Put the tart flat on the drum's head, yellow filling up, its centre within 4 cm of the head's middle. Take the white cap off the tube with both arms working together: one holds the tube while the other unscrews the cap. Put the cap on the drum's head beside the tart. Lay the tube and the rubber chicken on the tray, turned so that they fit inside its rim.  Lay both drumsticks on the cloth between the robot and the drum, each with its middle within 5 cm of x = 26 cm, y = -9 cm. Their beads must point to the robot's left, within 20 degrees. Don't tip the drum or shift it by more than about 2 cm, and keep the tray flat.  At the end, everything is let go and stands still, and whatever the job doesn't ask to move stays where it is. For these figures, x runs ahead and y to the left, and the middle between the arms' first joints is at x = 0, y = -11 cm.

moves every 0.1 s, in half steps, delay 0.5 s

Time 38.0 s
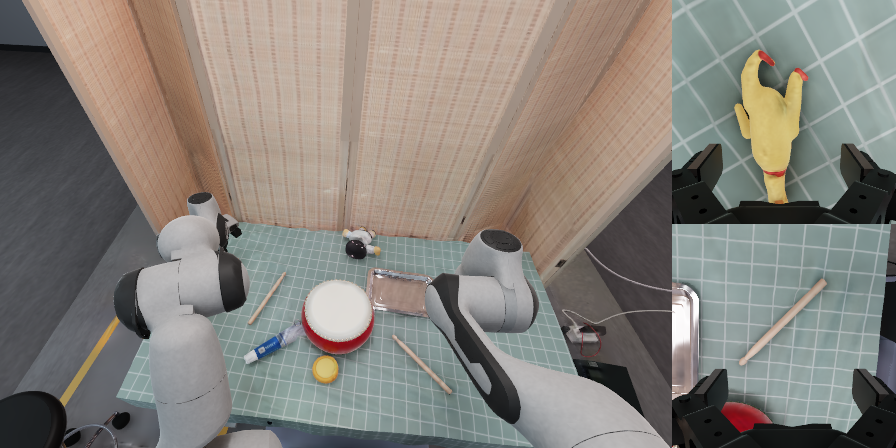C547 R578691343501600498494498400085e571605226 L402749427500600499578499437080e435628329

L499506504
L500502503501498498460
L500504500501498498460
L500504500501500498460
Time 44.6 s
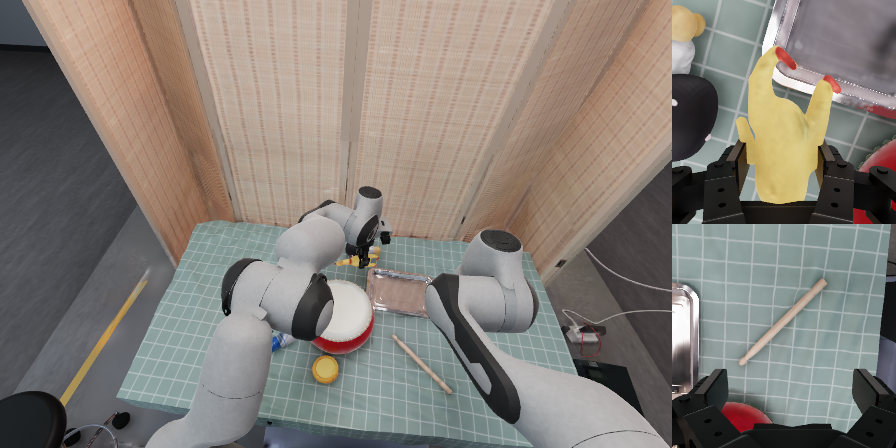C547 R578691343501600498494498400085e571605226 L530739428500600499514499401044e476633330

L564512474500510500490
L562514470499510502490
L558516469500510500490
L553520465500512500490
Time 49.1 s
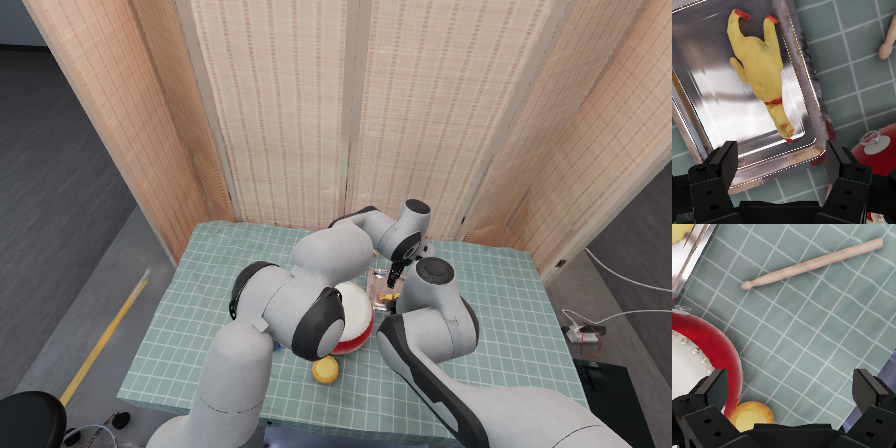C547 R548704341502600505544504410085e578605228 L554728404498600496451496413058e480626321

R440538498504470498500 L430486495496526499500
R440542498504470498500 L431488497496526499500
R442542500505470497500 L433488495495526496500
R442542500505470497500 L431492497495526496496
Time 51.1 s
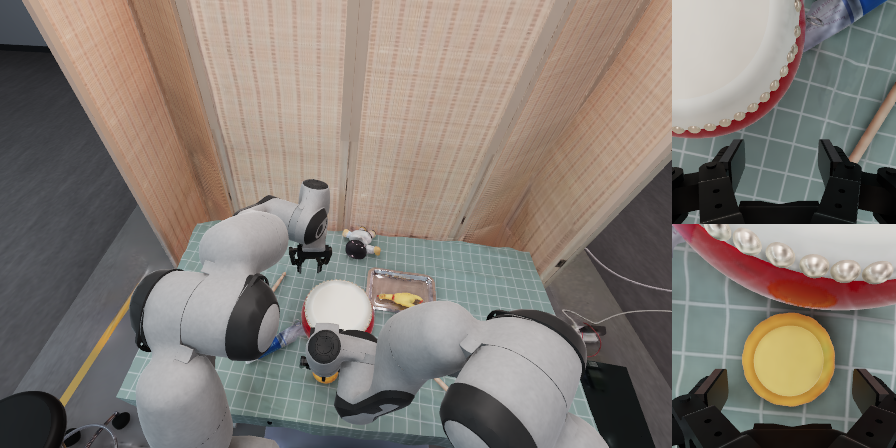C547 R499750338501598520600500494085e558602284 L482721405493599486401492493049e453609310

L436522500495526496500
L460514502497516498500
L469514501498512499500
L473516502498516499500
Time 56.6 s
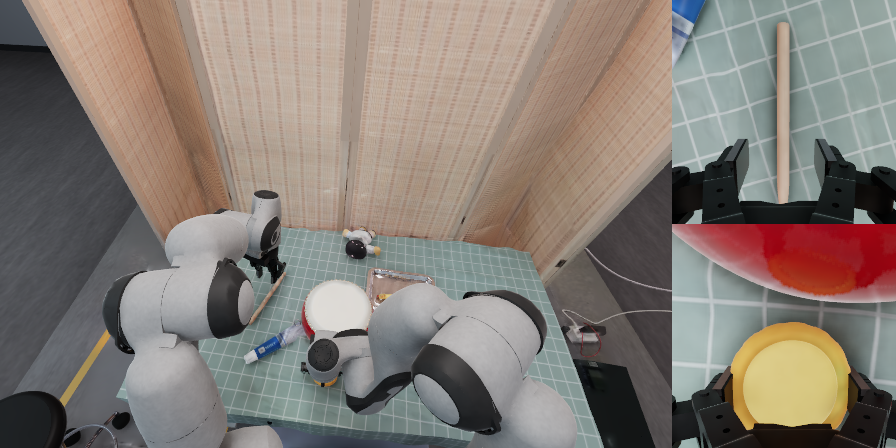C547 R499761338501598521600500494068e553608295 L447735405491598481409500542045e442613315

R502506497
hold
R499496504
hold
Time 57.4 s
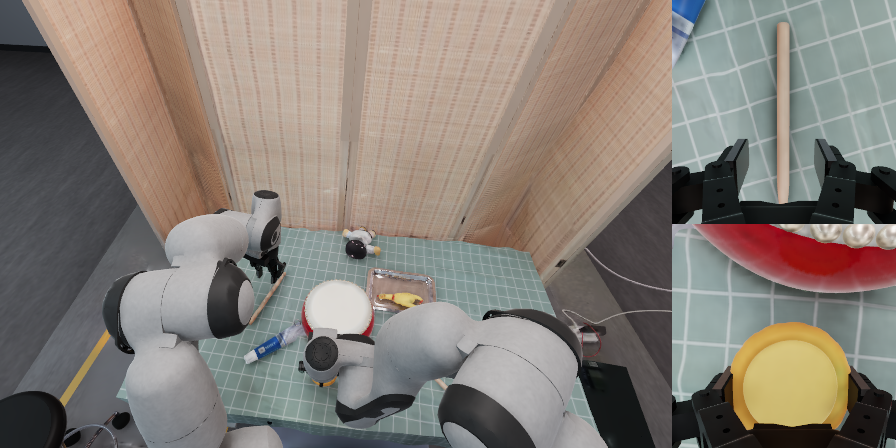C547 R498751335501598521600500494068e557603283 L447735405491598481409500542045e442613315

R474460507 L497540495
R464440513 L497552495
R464438513 L495546496
R466442514 L495534496
R469442519 L497534495
R473440522 L497540495
R473438522 L497540498
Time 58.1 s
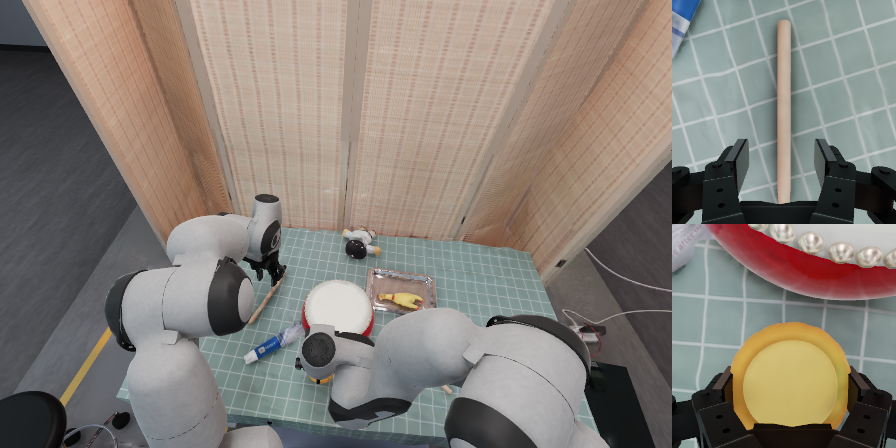C547 R495746336500598521600501494068e558601280 L446740405491598480409500542045e442614316

R481462511 L498524499e485510509
R484462513 L500520500e484510508
R485454522 L500524500
R480434535 L498536499
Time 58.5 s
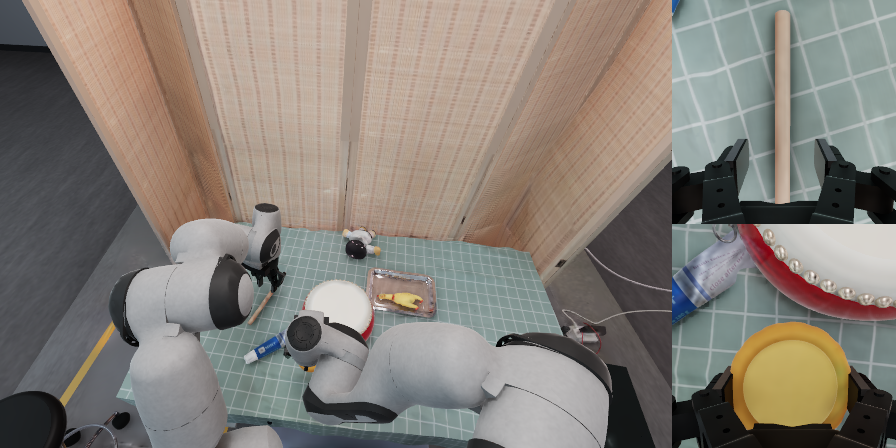C547 R488733340501598522600501494068e559600272 L446748404491598480409500542045e440617320

R487456520 L502526501
R491466518 L498514503
R492458527 L499510502
R487444536 L498518499
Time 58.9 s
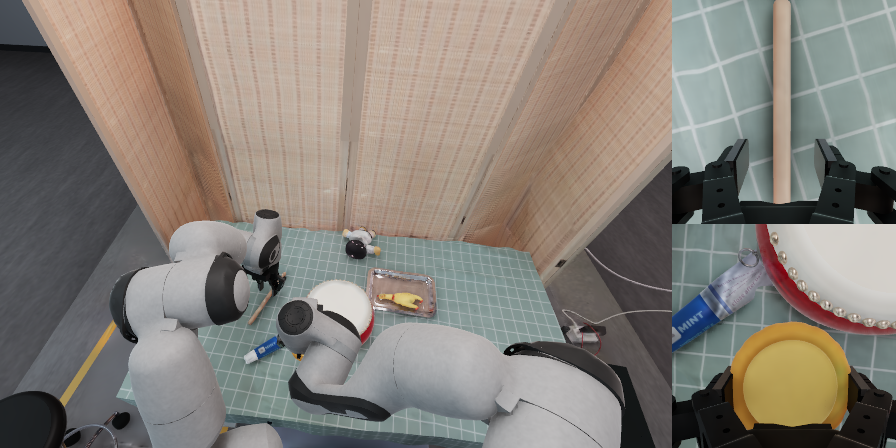C547 R485724344501598521600501494068e560599269 L445754403491598481409500542045e438619322

R491446537 L500516500
R495454535 L499506502
R498452544 L499500502502500501460
R501452547 L500500500502500501460
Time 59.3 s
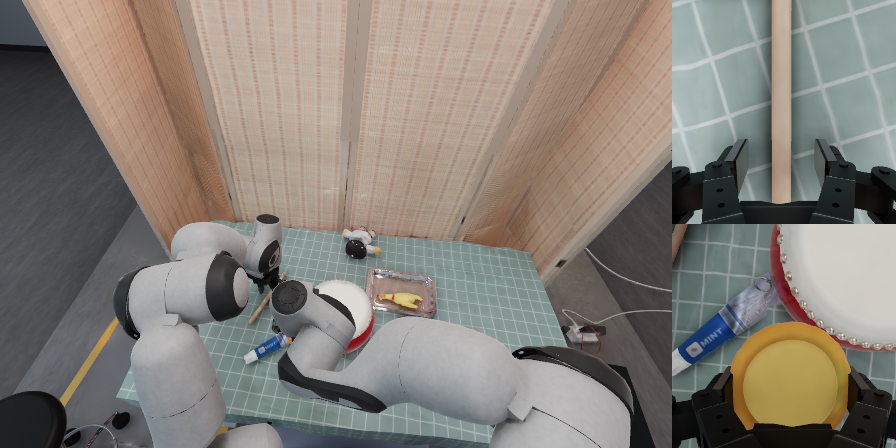C547 R482714350501598522600500494068e561599268 L445758403491598481409500542045e437622325

R507460549 L498502499500500500460
R513464551 L498500499500500500467
R521476555 L500500497500500500476
R525486555 L502502497500500500486
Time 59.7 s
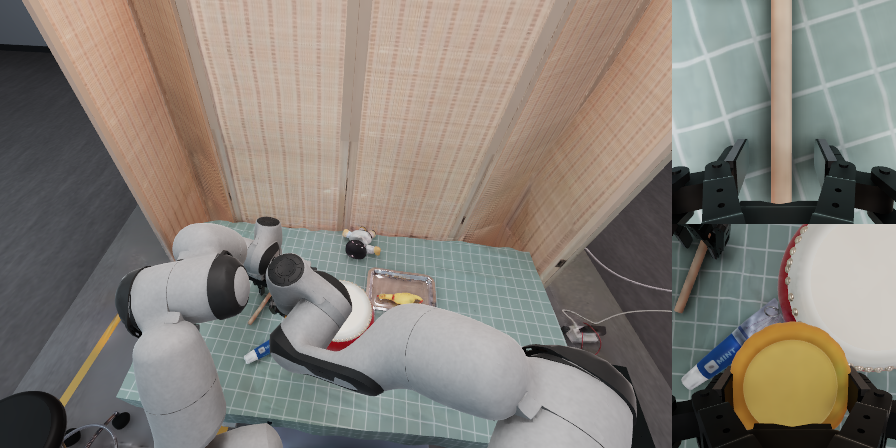C547 R481703358501598522600500494068e561599268 L445761404491598481409500542044e437623326

R533510549 L502502497500500500487e490502500
R539522544 L500502497500500500487e487502500
R541538532 L498490499
R539546525 L497478500
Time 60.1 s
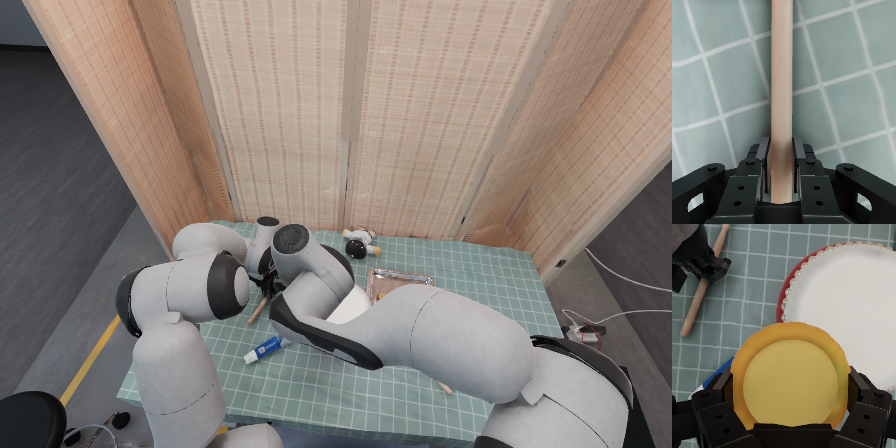C547 R484694369501598522600500494068e561599272 L445761404491598481409500542014e437623326

R536554516 L502448501
R534558512 L502426501
R532560508 L498446499
R532560505 L500482497
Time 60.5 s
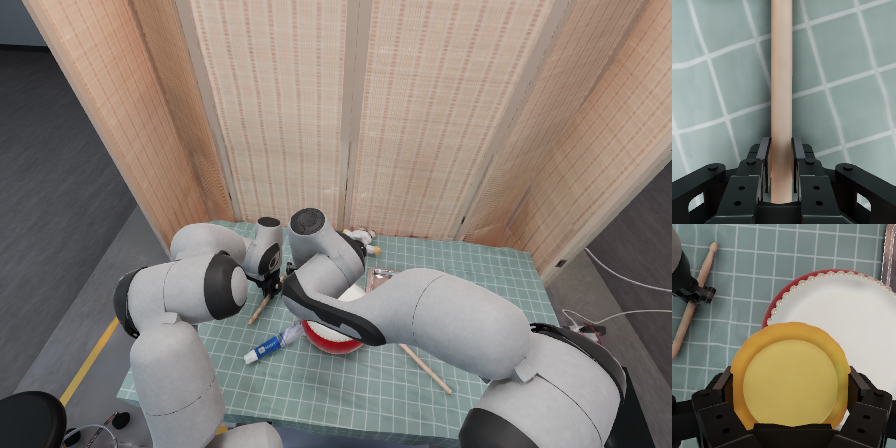C547 R491696379501598521600500493068e561600276 L445761403491598481409500542014e436622325

R529560502 L501510498
R526556500 L502504501
R516536500 L498494503
R510530500 L499494502
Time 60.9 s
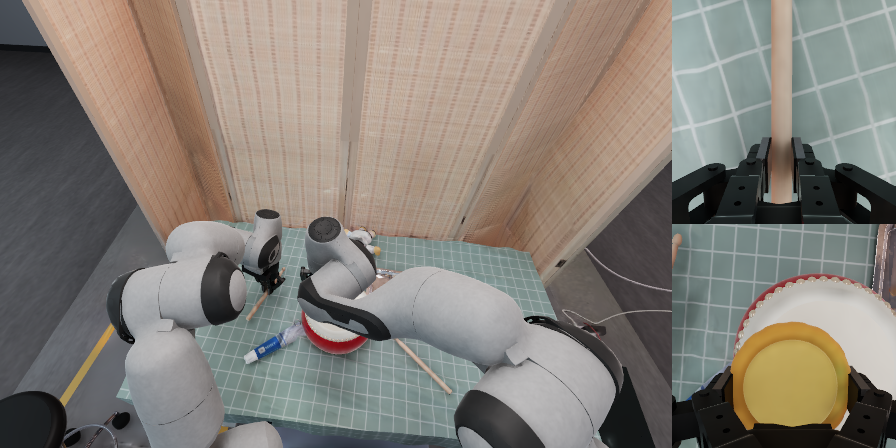C547 R499707382501598521600500494068e562601279 L445751404490598481409499542013e437619322

R508528499
R508534499
R507530501
R503514502 Le487502500
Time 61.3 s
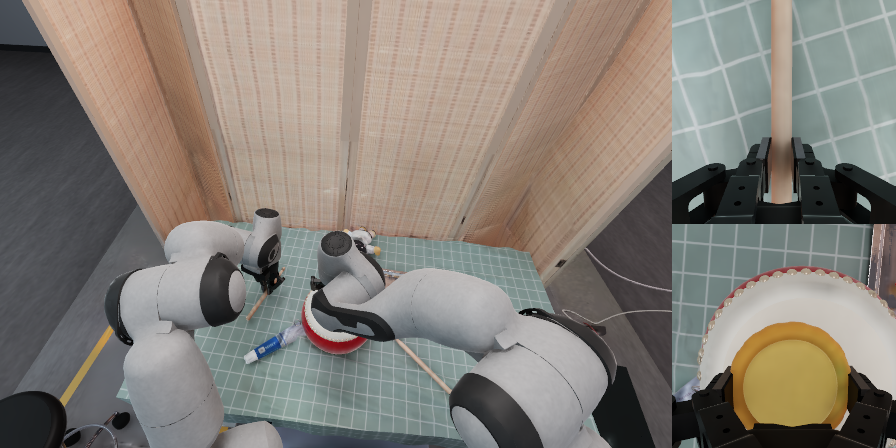C547 R506718382501598521600500494068e562601283 L445751403491598481409500542013e437618321

R500512500 Le487502500
R500514500
R500518500
R500518500
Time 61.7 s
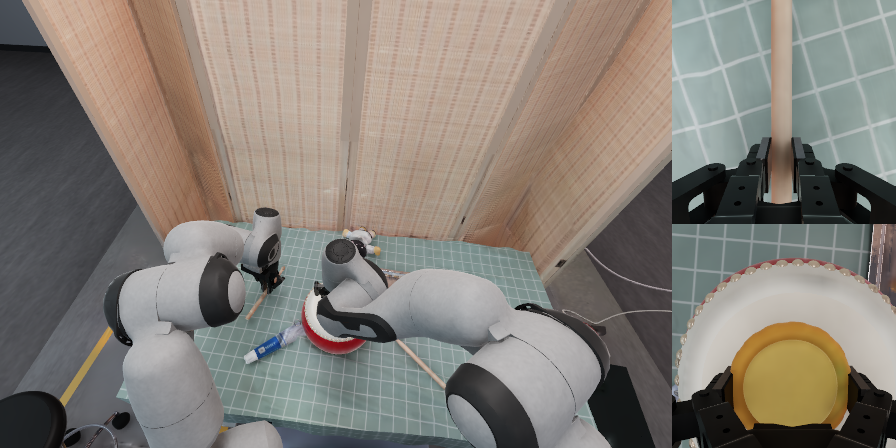C547 R508724382501598521600500494068e562602286 L445751403491598481409500542013e437618320

R499514502
R497510500
R499506502
R498504499500500500517
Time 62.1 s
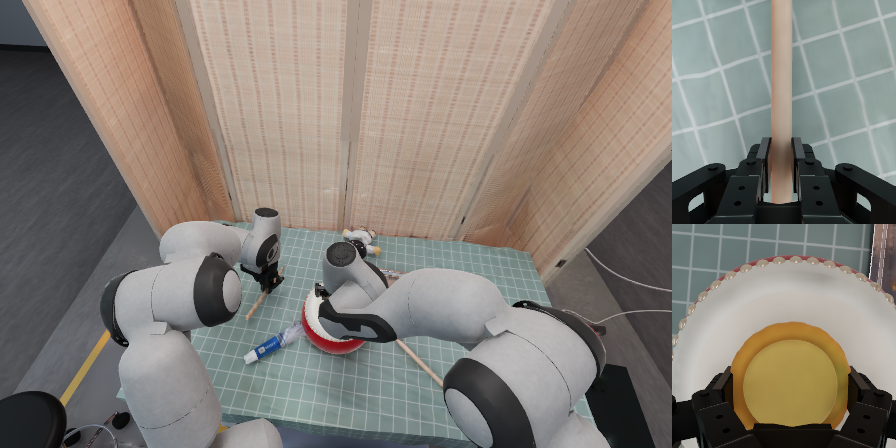C547 R508727382501598521600500494068e562603287 L445751403491598481409500542013e435618320

R498504499500500500517
R498504499500500500517
R499504502500500500509
hold
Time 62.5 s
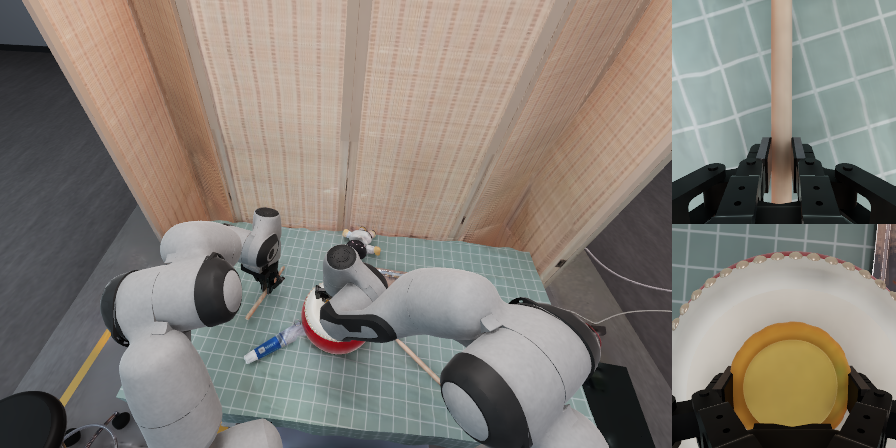C547 R508729382501598521600500494068e561603289 L445751403491598481409500542013e435618320

hold
hold
hold
hold
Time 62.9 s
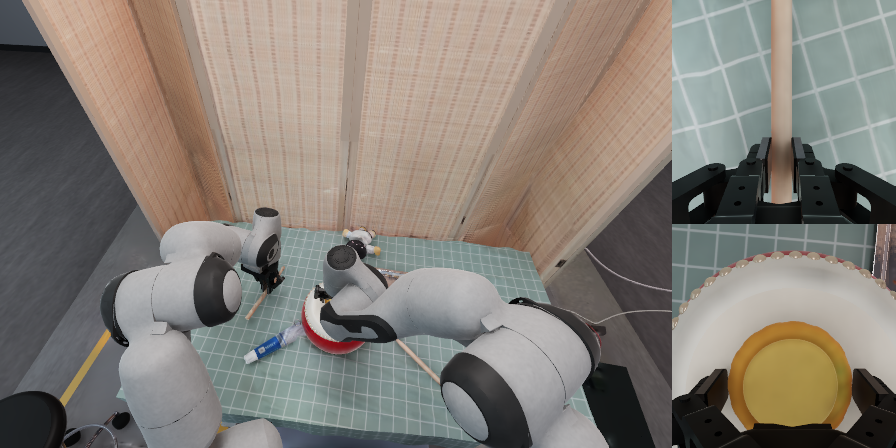C547 R508729382501598521600500494085e561603289 L445751403491598481409500542013e435618320

hold
hold
hold
R500476500 L495482483503488500490
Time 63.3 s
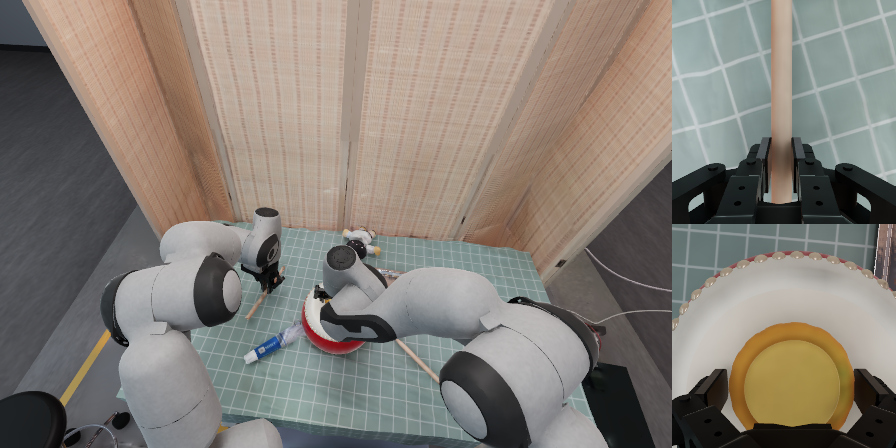C547 R508729382501598521600500494085e561603288 L445751403491598481409500542013e435617320

R500452500 L490464467504474501490
R508440493498512503500 L499452446506468499490
R517452485496524505500 L514456440506468499490
R531478481497532508495 L531470438506468499490
R539490477497536508495 L531476438506466499490
R544496474497536508495 L534476438506466499490
R543496475497536508500 L536478439506466499490
R540500475497536508500 L539482441506466499490
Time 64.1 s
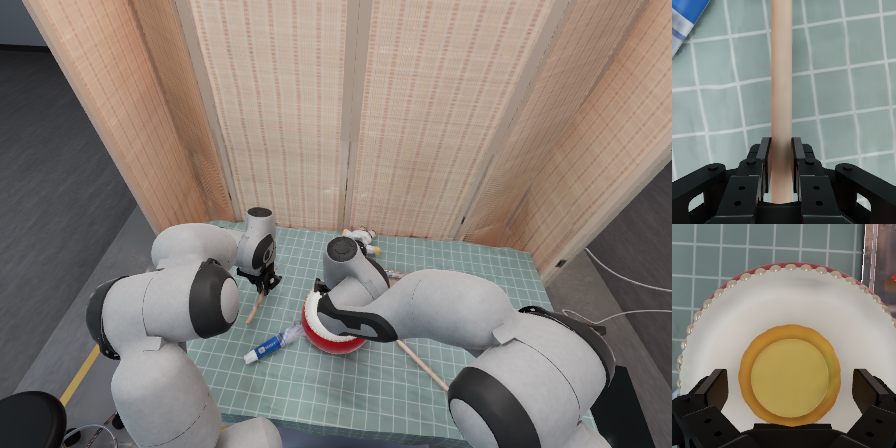C547 R509721382501598520599501488085e562602283 L445744396494598482403498525013e437612312

R541502474498536506500 L539484441504468498490
R541502474498538506495 L542486441504466498490
R541502474498538506495 L543486442503466500490
R541504477497536508493 L546490442503466500490
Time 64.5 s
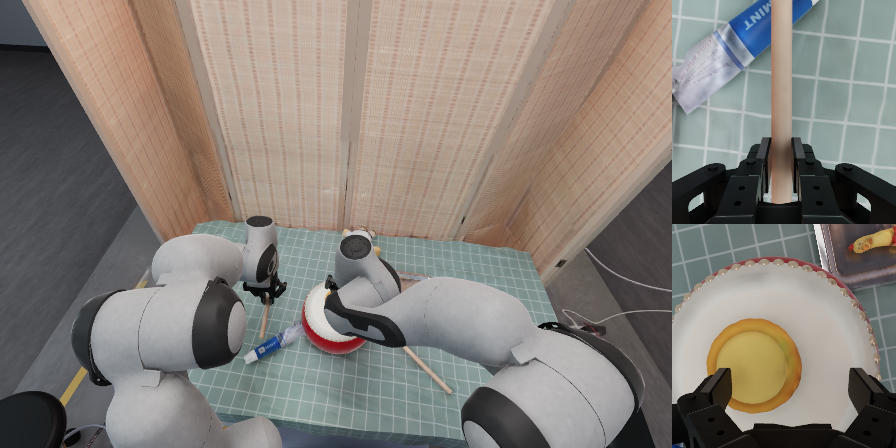C547 R517718378501598518592506462079e565600277 L451739384498599484400498500013e444604300

R541506477498536506500 L545492444504466498490
R541506477498536506500 L546494445504466498490
R540506475498536506500 L546494445504468498490
R540506475498536506495 L548496446502468497490
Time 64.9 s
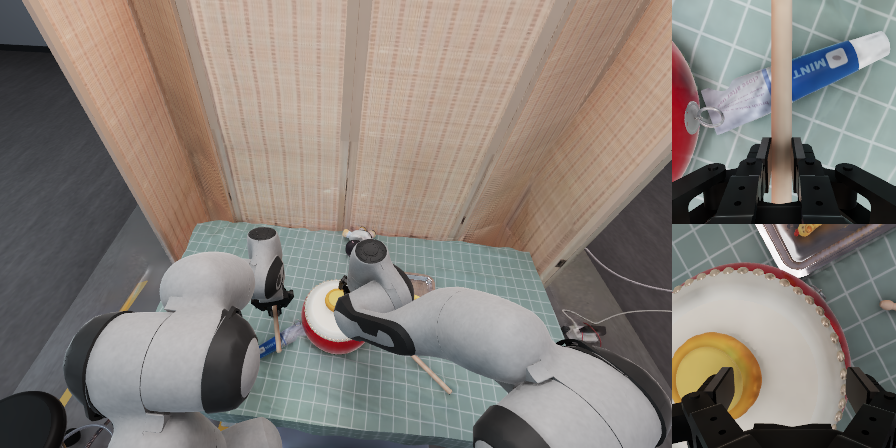C547 R525719373501599515578509438075e566599271 L459736372501599487403498475013e451600288

R541508477498538506495 L547498448502466497490
R541508477498538503494 L548500446502466497490
R541508477498536503500 L551502449502466497490
R540508475498536503500 L551504449502466497490
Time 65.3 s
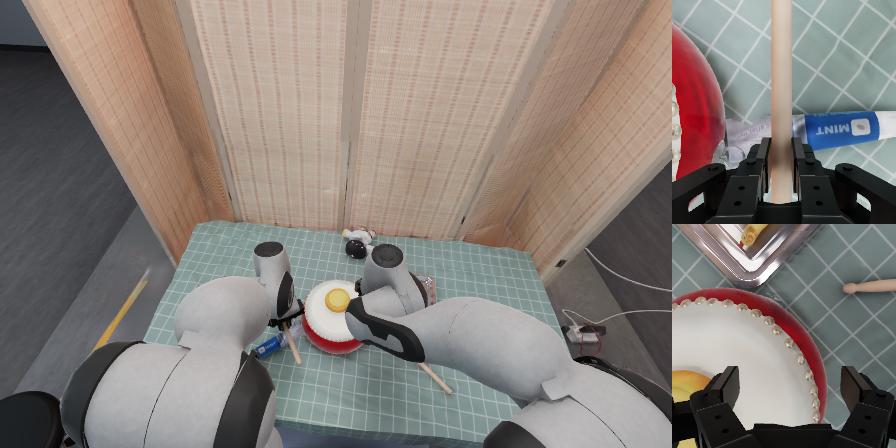C547 R534720368501599513558510419070e568598266 L468734361505599489412499452013e458599275

R540508475498538506500 L550508450501466498490
R541510477496538505495 L553512453500466497490
R541510477498536503495 L553514453501466496490
R539510477498536503494 L552520457501466496490
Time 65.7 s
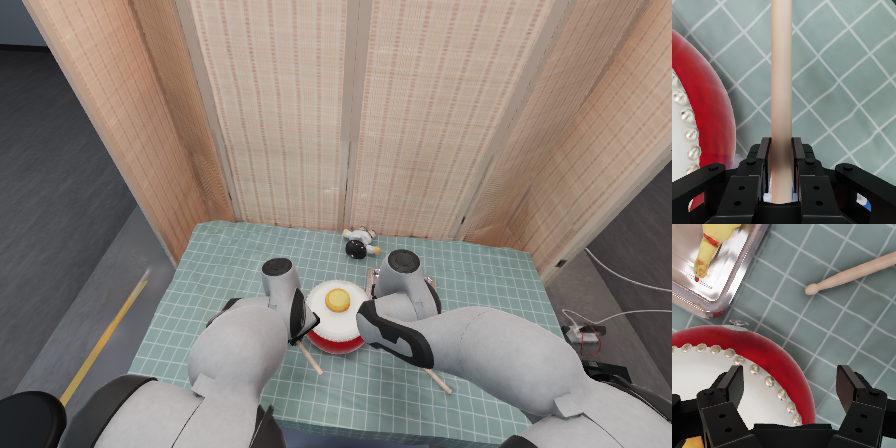C547 R542722364501599510532509406063e569598262 L478734350509599491427501432013e462599264

R539510477498538503500 L551524459501466496490
R540512478498538503500 L553532465500466497490
R541512477498536503500 L552536470499466494490
R540512475499536502495 L549548480499466494490
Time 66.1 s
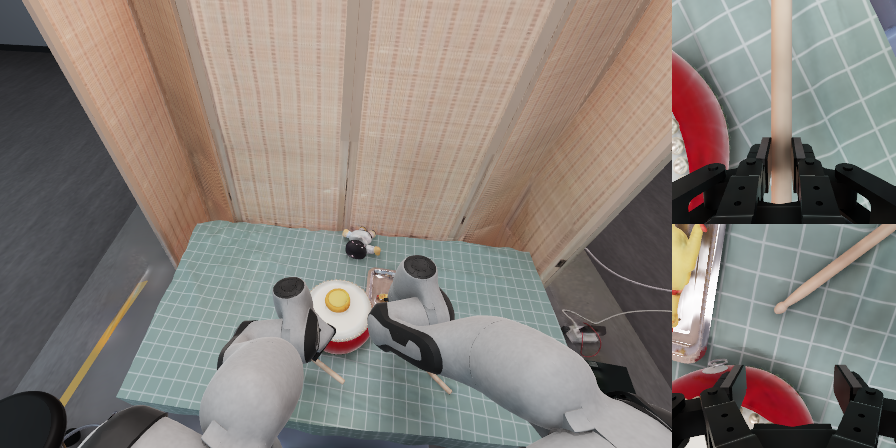C547 R550724359501600508505508400059e569598258 L489736340512599493446501416013e464600255

R539512477499538502495 L544552486499466494490
R537514479497536500494 L534560499498470496490
R535514482497532500500 L526556505498476496490
R523508487499522502500 L513540510500484497490
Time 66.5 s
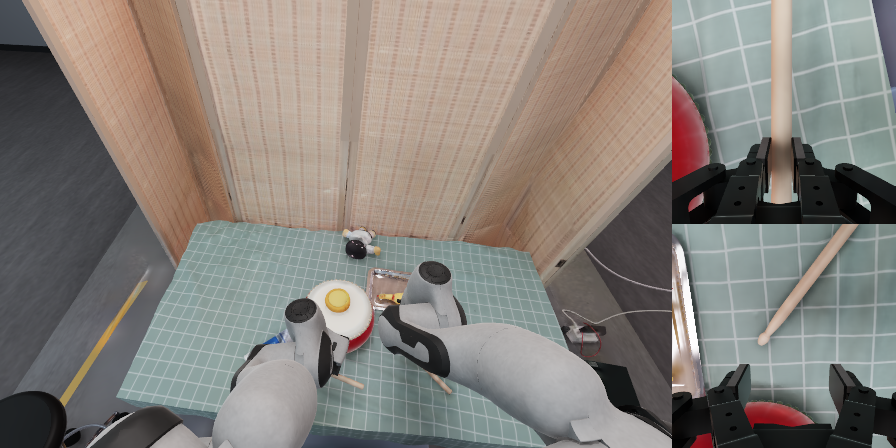C547 R559726355500600505477505403055e569598255 L499742332516599496468501405013e465601255

R521510486499522502500 L505528507501492498490
R523510487499526502500 L502520504
R527512486498522499500 L500522500
R513506493500512500500 L499514502
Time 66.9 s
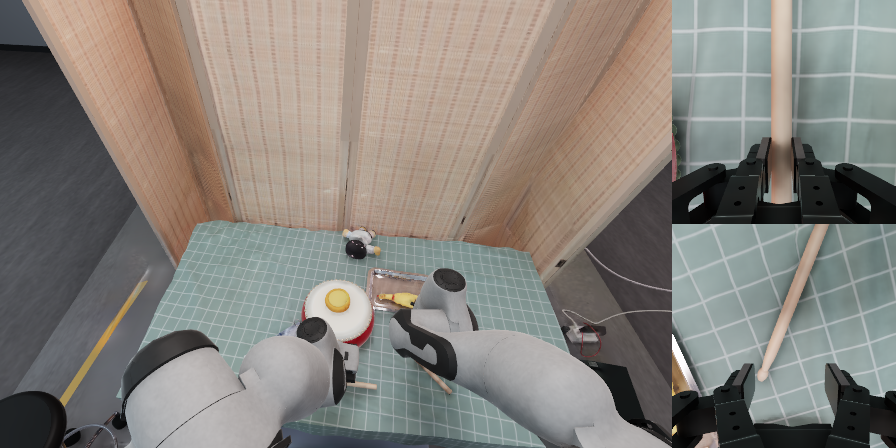C547 R567729351500600503452503413048e569598253 L507753329520598498491500400013e465600273

R508508493500510500495 L498504503
R511510493500512500495
R513512493500512500500
R511512496500512500500
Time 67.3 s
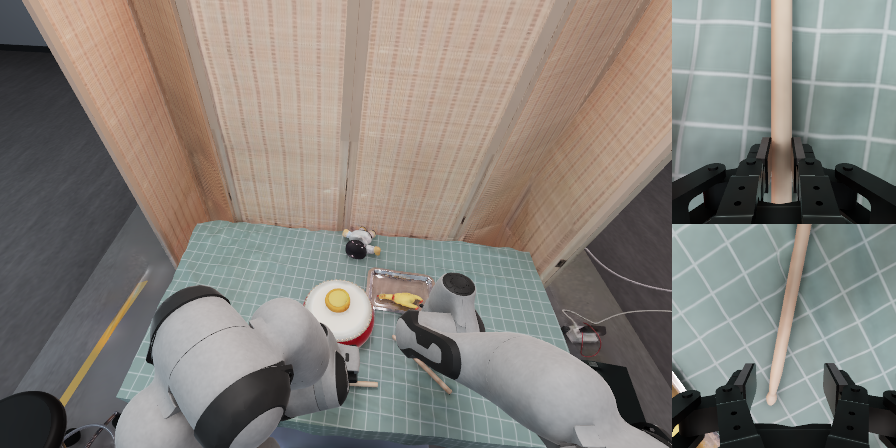C547 R571731348500600501437501422047e568598253 L509759329521598499496500400013e464602290

R508510496500512500500 L499500502
R509510495500512500500
R505506497500506500500 L499502502500500500514
L499502502500500500514
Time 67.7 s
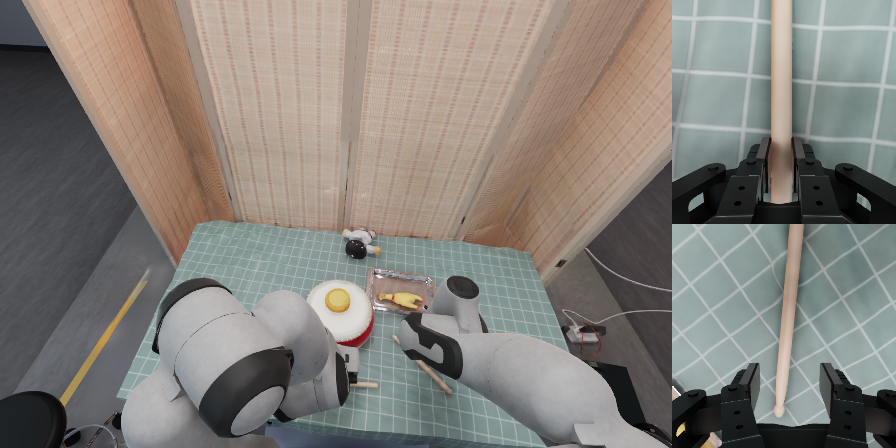C547 R574733347500600501431500428042e568598254 L509760330521598499496500400013e463603294

L500502500500500500514
L500502500500500500512
hold
hold
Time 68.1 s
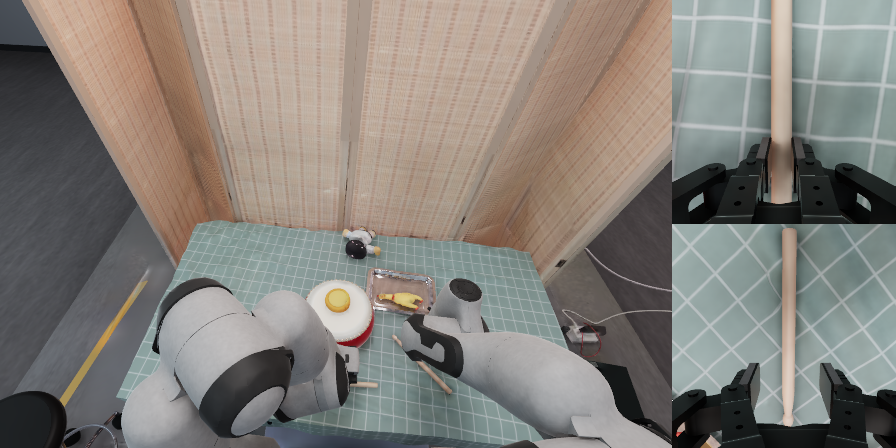C547 R575734346500600500425500434042e568598255 L509760330521598499496500400013e464603294

hold
hold
hold
R501520498 L500476500
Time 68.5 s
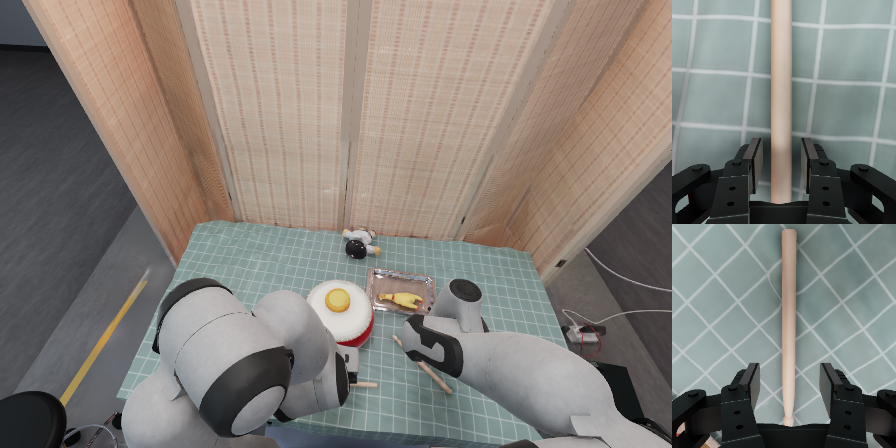C547 R575734346500600500425500434042e568598255 L509760330521598499496500400027e464603294

R501540498 L500452500
R502556501 L489430501498492503500
R502554504 L479428501497486508500
R500534503 L478452503497488508500
R502538501 L467462510496488505508
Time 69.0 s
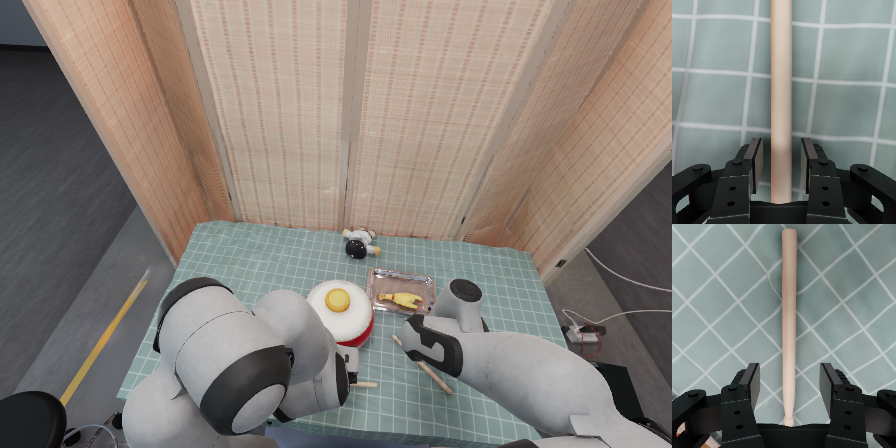C547 R575735346500600500425500434042e568598257 L509760330521598499496500400027e464603291

R502546501 L452468516496484505508
R502560501 L436464523497484508509
R500558503 L440466521497484508500
R499540504 L437476522497482508506
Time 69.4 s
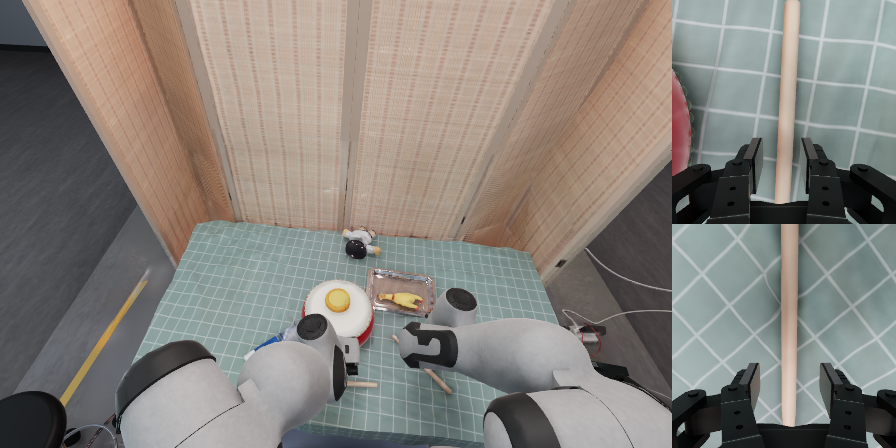C547 R576745346500600500425500434042e570598268 L507748331519598500502499400027e466600266

R500530503 L432482525497482508500
R502514501 L434484522495484509507
R502506501 L436486523497484508500
R500500503500500500460 L435488525498482509507
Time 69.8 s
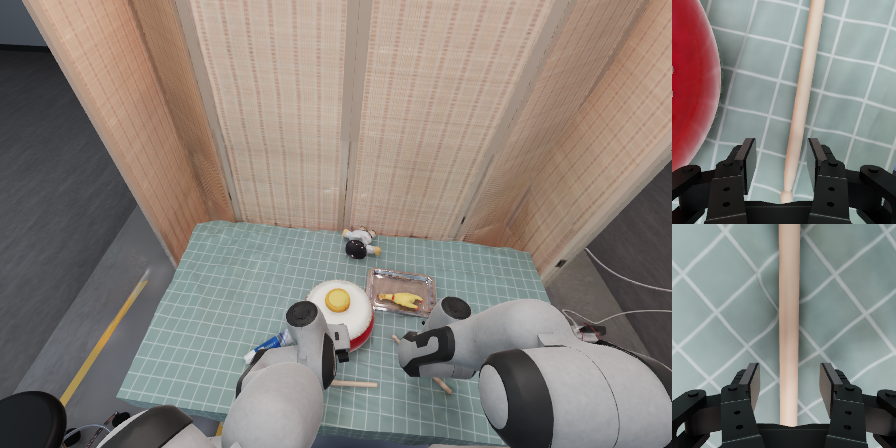C547 R576755345500600500425500434042e574600280 L498740335516599500513498401037e467601252

R500500500500500500460 L433492523498482509500
R500500500500500500461 L433494523497482508507
R500500500500500500471 L433494526498482506500
R500500500500500500481 L432498525498484506506
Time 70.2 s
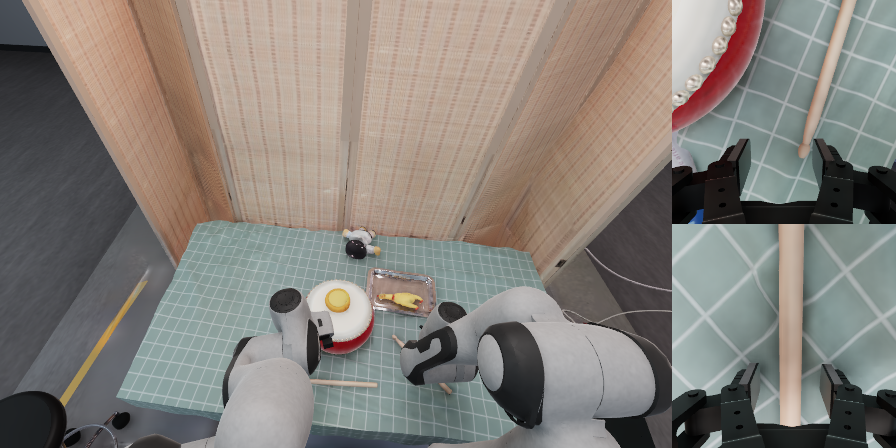C547 R576761345500600500425500434042e577602289 L485737340512599500525497403045e469603248

R500500500500500500485 L436502523498484509500
R500500500500500500485 L435504525498482509507
R500500500500500500485 L437506524499482507500
L460506515499490504500
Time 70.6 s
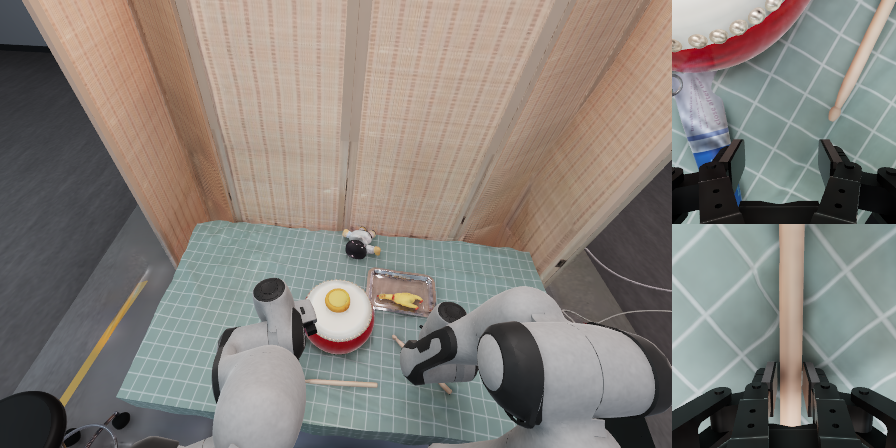C547 R576761346500600500425500434017e577602289 L472735346507600500538497408052e471603251

R500490500 L469514511499492504500
R500480500 L471518510499490504500
R500478500 L469518511499490504500
R501476498 L483510505
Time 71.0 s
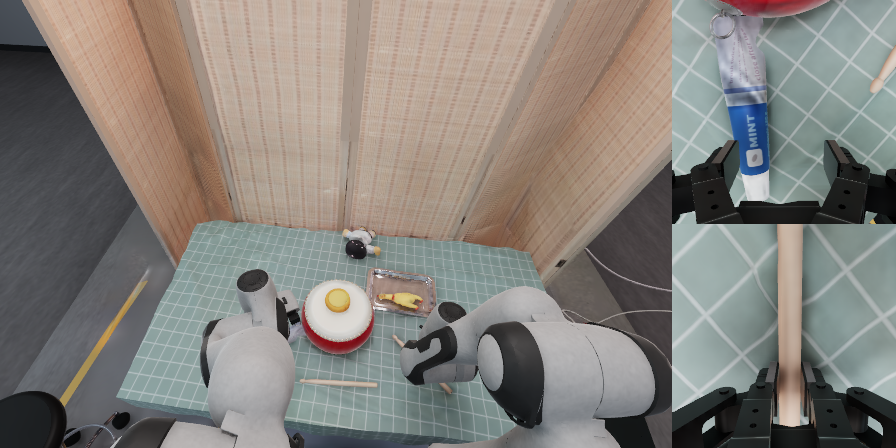C547 R576761346500600500425500434015e577602288 L459735351503600500549499413059e471602258

R501478498
R501474498
R500478497 L497498498e515504497
R500484497 L497498498e515504497
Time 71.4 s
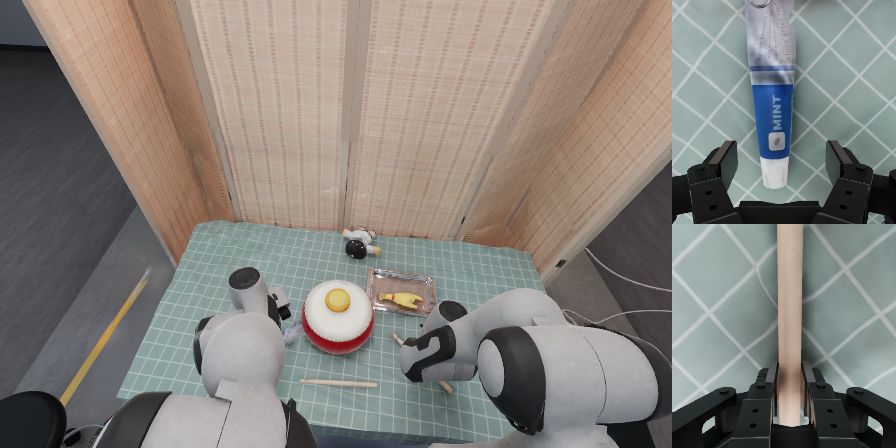C547 R576759346500600500425500434015e576602286 L452738354501600501556500417060e470600264

R500486497 L500498497
R501482498
R500482497
R498488499
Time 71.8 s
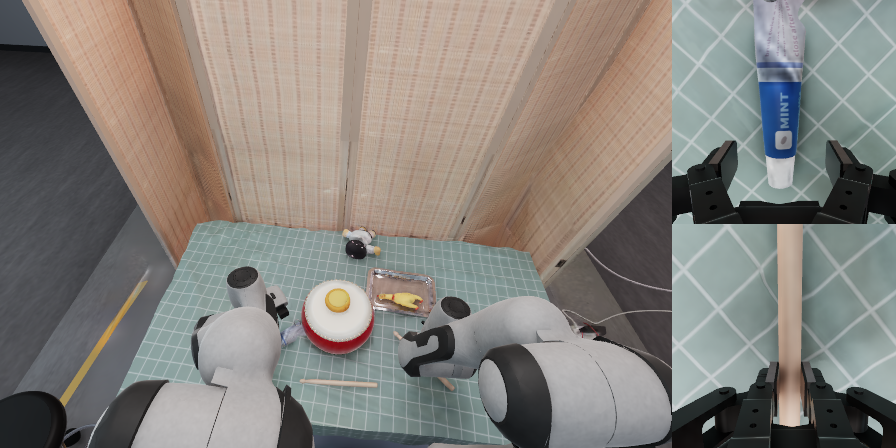C547 R576754346500600500425500434015e574600280 L451738354501600500556500417060e469600267

R498496499
hold
hold
hold
